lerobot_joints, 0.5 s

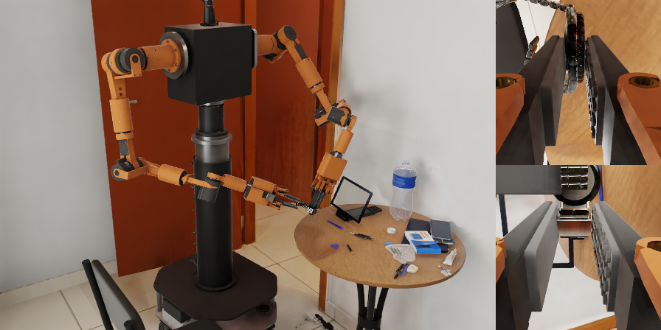R joints 101 -88 -113 -75 67 42 17, 400 61 117, 44 80 -40, -15 -38 -91, 18. L joints -124 -80 147 -83 -54 83 149, 450 118 113, -15 -37 -91, 33 85 -41, 11. Torso joints 60. Base. Camera 1561 -1243 898, -69 64 -34, 68 74 0
{"right_j1.pos": 101.3, "right_j2.pos": -87.9, "right_j3.pos": -113.4, "right_j4.pos": -74.7, "right_j5.pos": 66.6, "right_j6.pos": 41.8, "right_j7.pos": 16.6, "right_grip.pos": 25, "left_j1.pos": -123.7, "left_j2.pos": -80.0, "left_j3.pos": 146.9, "left_j4.pos": -83.4, "left_j5.pos": -53.6, "left_j6.pos": 82.7, "left_j7.pos": 148.6, "left_grip.pos": 15, "t1.pos": 60.0, "forward.pos": 0.0, "left.pos": 0.0, "turn_left.pos": 0.0}

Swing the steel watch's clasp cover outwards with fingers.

{"right_j1.pos": 85.8, "right_j2.pos": -98.8, "right_j3.pos": -112.3, "right_j4.pos": -76.2, "right_j5.pos": 48.4, "right_j6.pos": 13.6, "right_j7.pos": 16.1, "right_grip.pos": 20, "left_j1.pos": -123.7, "left_j2.pos": -80.0, "left_j3.pos": 146.9, "left_j4.pos": -83.3, "left_j5.pos": -53.7, "left_j6.pos": 82.6, "left_j7.pos": 148.6, "left_grip.pos": 6, "t1.pos": 60.0, "forward.pos": -0.1, "left.pos": 0.0, "turn_left.pos": 0.0}
